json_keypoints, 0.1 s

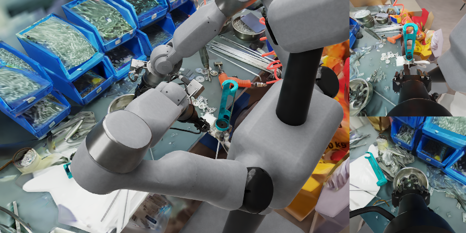R 557 31 89, 36 28 -89, 62 -79 0, 47. L 258 -29 164, -8 -52 -85, -99 15 0, 54. Camera -71 542 1016, 39 -49 -78, -78 -62 0
{"right": {"points": [513.4, -2.9, 196.0, 536.6, 56.9, 89.2, 577.6, 4.5, 89.5]}, "left": {"points": [267.8, 33.7, 265.4, 221.6, -23.5, 163.7, 294.4, -35.0, 163.7]}}

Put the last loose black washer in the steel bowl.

{"right": {"points": [514.7, 11.4, 170.7, 543.3, 64.9, 64.1, 574.4, 25.4, 64.5]}, "left": {"points": [267.9, 33.9, 265.3, 221.5, -23.2, 163.5, 294.7, -34.8, 163.7]}}
